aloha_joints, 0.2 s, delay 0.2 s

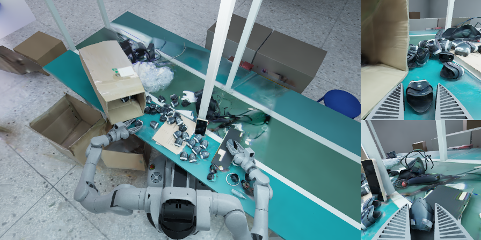R joints -126 -24 36 -130 41 -35 28, 462 -333 63, 86 35 -37, 28 -93 -23, 49. L joints 91 57 1 -82 -40 3 -45, 593 333 26, 71 -59 -38, -65 -76 -3, 66. Camera -160 -4 1347, 52 2 -85, 6 -100 2
[1.590, 0.989, 0.013, -1.437, -0.704, 0.053, -0.787, 0.55, -2.196, -0.410, 0.630, -2.268, 0.723, -0.616, 0.484, 0.41]

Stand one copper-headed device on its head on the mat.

[1.582, 0.983, 0.019, -1.430, -0.698, 0.043, -0.785, 0.46, -2.197, -0.409, 0.626, -2.262, 0.718, -0.605, 0.489, 0.58]
